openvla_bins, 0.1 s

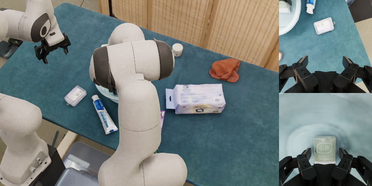R -80 -20 1504, 0 57 82, -82 47 -33, 68. L -355 -153 1381, 0 56 83, -82 48 -33, 85. Camera 1256, 0 -57 -82

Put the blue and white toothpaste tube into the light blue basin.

129 122 119 128 128 128 205 129 130 128 129 128 128 246
